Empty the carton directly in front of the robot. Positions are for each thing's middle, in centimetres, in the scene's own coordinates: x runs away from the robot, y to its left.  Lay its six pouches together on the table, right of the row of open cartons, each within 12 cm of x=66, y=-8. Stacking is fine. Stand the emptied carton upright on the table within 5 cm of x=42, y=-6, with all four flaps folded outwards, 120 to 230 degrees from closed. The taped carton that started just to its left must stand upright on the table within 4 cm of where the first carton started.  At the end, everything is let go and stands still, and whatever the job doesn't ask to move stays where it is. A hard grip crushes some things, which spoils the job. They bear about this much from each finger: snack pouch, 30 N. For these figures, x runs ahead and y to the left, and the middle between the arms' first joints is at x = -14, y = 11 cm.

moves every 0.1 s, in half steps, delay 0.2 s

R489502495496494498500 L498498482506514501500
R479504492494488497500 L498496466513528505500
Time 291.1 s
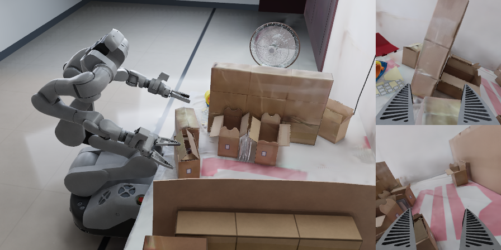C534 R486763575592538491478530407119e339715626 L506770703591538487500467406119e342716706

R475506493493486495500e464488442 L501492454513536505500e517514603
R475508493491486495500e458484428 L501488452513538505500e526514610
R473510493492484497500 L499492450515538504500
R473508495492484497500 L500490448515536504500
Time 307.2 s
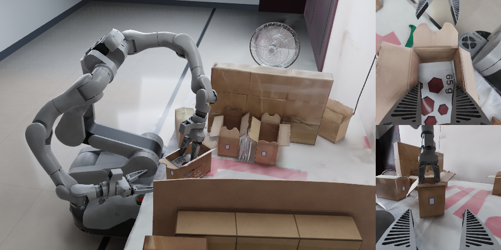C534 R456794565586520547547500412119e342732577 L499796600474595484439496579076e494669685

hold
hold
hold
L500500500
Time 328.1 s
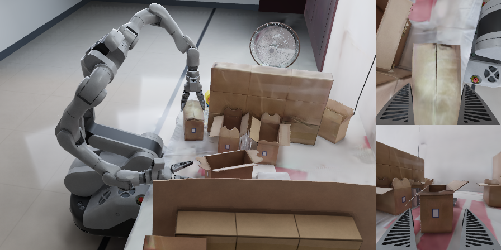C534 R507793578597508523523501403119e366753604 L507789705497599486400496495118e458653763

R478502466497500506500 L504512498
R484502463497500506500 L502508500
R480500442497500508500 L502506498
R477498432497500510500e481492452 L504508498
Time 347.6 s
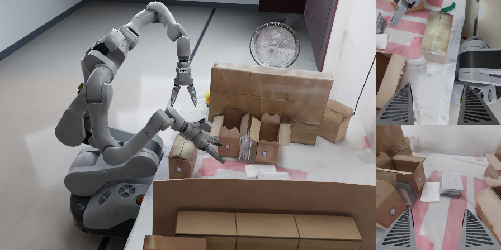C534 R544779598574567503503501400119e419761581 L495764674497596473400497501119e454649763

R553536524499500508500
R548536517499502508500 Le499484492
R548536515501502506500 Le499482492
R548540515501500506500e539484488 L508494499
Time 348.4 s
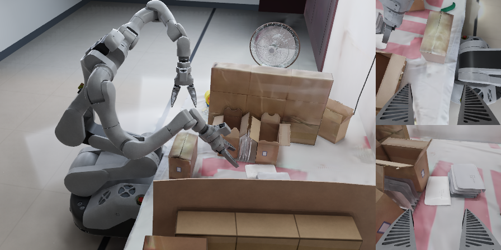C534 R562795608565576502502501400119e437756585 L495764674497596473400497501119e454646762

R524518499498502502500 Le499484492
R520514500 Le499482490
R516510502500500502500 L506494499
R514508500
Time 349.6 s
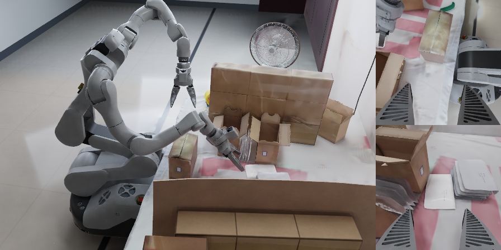C534 R569803610562578502503501400119e444753585 L494765675496596473400497501119e454643761

R502498498
R502498498
hold
hold
hold
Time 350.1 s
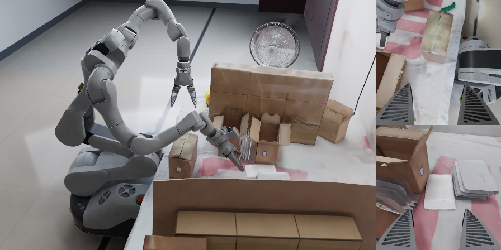C534 R570803610562578502503501400119e444753585 L495765675497596473400497501119e454642760

hold
R510524495
R517550492
R521558490
R525552491
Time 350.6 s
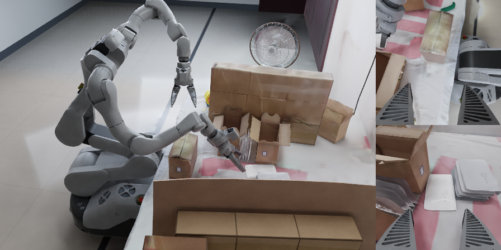C534 R571806610563578502503501400119e444752585 L495764675497596473400497501119e454642760

R530536495
R532524495
R532512499
R532506501
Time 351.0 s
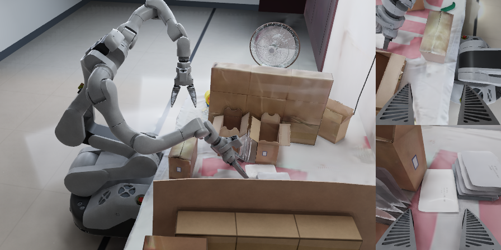C534 R576815609562578502503501400119e447751584 L495765675497596473400497501119e454642760

R526502501
R518500500
R508500501500500500495
R504500502500500500495
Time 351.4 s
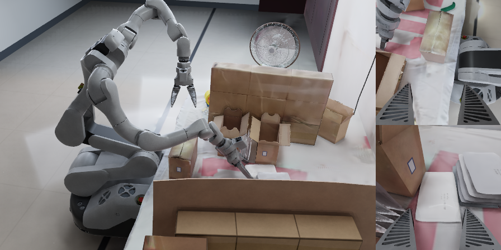C534 R581817609562578502502501400119e451748586 L495765675497596473400497501119e454642760

R500502502502500500495
R500502500502500500495
R498502498500500500495
R498502500500500502495
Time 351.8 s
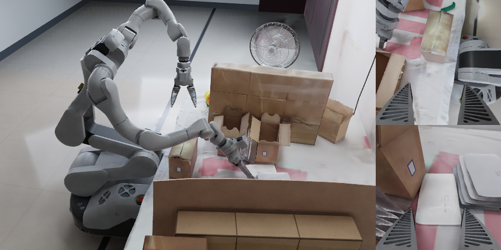C534 R583816609563578502502501400112e452748586 L495765675497596473400497501119e454642760

R498504500500500502495
R498502498500500500495
hold
hold
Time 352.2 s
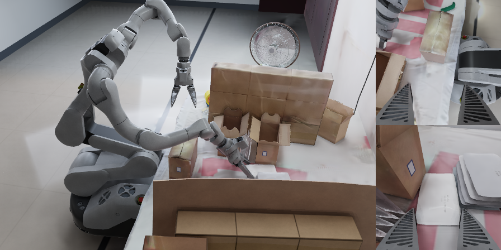C534 R583816609563578502502501400104e452748586 L495765675497596473400497501119e454642760

hold
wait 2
R498498500
R496492500
R494486501
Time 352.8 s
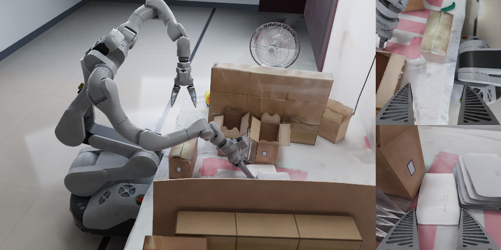C534 R582816609563578502502501400102e452748586 L495765675497596473400497501119e454642760

R492474501
R492462501
R494476501
R496494500
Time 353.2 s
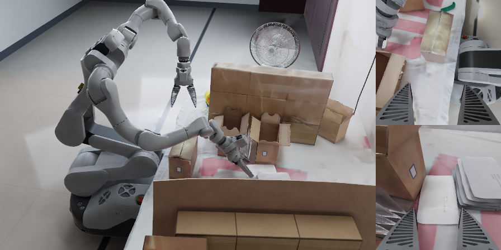C534 R582812609563578502502501400102e451748586 L495765675497596473400497501119e454642760

R498502500
hold
hold
R506510499500504502510
R512520501500508504510
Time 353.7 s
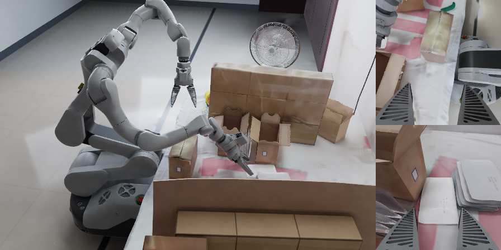C534 R581810609563578502502501400102e452748586 L495765675497596473400497501119e454642760

R516514502500506502506
R516508502
R516506500
R514504500
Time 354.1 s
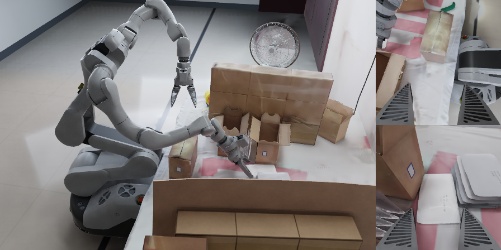C534 R582814609560580500499501400111e453747588 L495765675497596473400497501119e454642760

R514504500
R512504501
R510504501
R500500500500500500500
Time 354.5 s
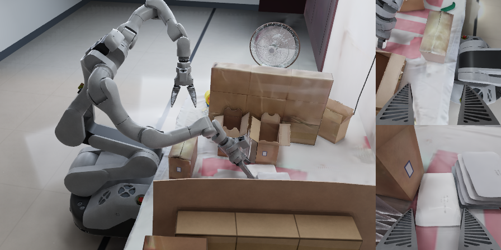C534 R583816609560580500499501400111e454746589 L495765675497596473400497501119e454642760

R500500500
R496492500
R498494502
R500496502
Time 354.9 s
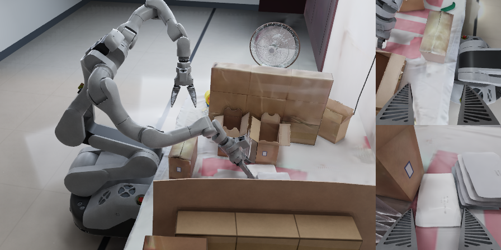C534 R583816609560580500499501400112e455746589 L495765675497596473400497501119e454642760

hold
hold
R500500500500500500495
R500500500500500500495
R500500500500500500495
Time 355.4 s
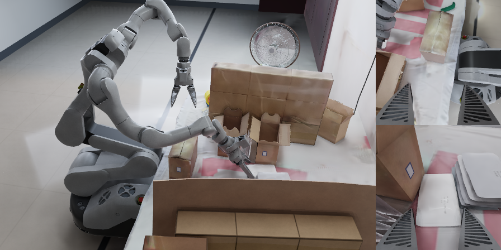C534 R583816609560580500499501400111e455746589 L495765675497596473400497501119e454642760

R500500500500500500495
R500500500500500500495
R500500500500500500495
R500500500500500500495
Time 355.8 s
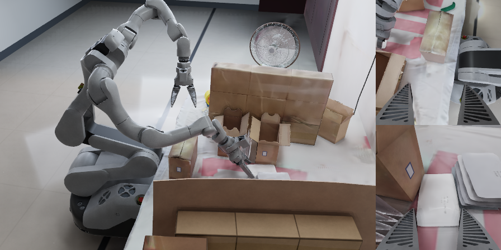C534 R583816609560580500499501400102e455746589 L495765675497596473400497501119e454642760

R500500500500500500495
R500500500500500500495
R500500500500500500495
hold
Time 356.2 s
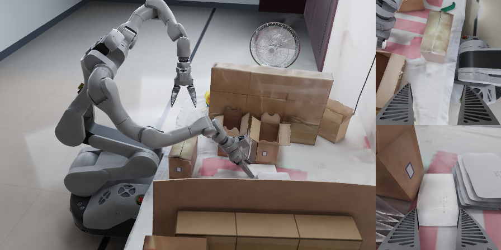C534 R583816609560580500499501400095e455746589 L495765675497596473400497501119e454642760

hold
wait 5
R500494500500500500495
R500490500500500500507
R498482502
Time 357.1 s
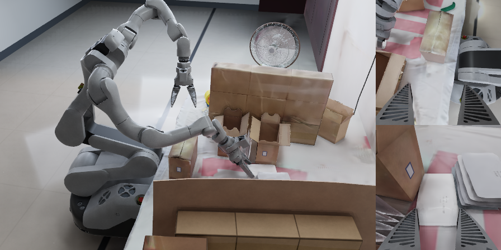C534 R583815609560580500499501400093e455746589 L495765675497596473400497501119e454642760

R496478502
R494472501
R494468497
R498480496
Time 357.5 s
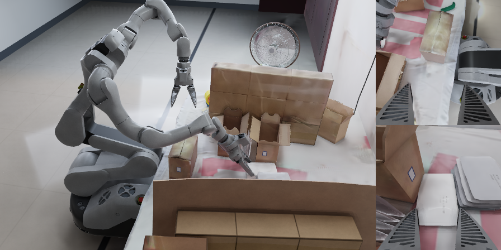C534 R583812609560580500499501400093e455746589 L495765675497596473400497501119e454642760

R500496498
hold
hold
R497466494
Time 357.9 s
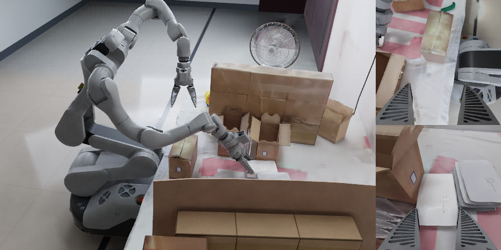C534 R582808609560580500499501400093e455745588 L495765675497596473400497501119e454642760

R497432490
R502418486
R508418481
R518444460
R528470443
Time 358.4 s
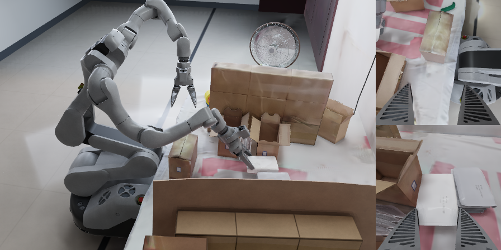C534 R582795605560580500498501400093e457743587 L495765675497596473400497501119e454642760

R521486449
R522492445
R527500437e514476446
R526498441e511478449
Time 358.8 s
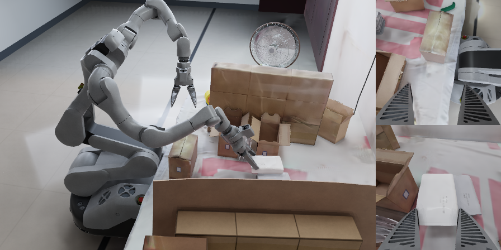C534 R585792597560580501499502400093e460740583 L495765675497596473400497501119e454642760

R529490436
R527494449
R525494449
R520494462
